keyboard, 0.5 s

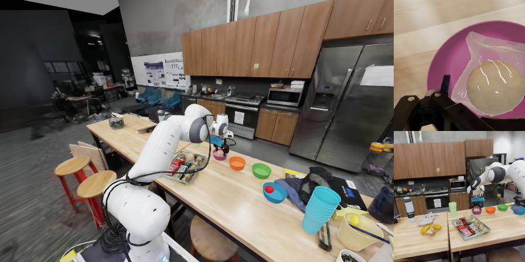R 161 671 912, -2 100 -2, -62 0 79, 80. Camera 701, -2 44 90, 100 5 0

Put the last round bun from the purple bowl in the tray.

> a1 f1 x40
